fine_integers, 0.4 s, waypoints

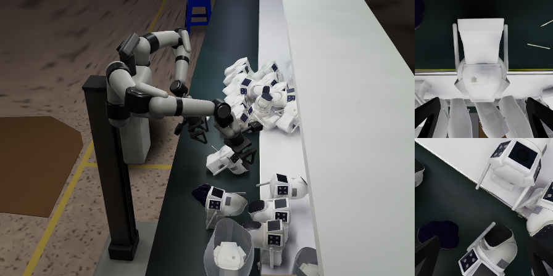R 474 -214 300, 35 23 -91, 58 -82 2, 89. L 292 53 198, 53 4 -84, -4 100 2, 89. Camera 477 -1533 1278, -9 82 -56, 99 11 0
47350,-21426,29969,-28217,-9005,-6244,8889,29219,5262,19845,-418,25766,454,8892

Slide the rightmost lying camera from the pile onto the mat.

47379,-21468,29918,-28218,-9009,-6234,8986,29065,5138,19981,-388,25768,341,8986
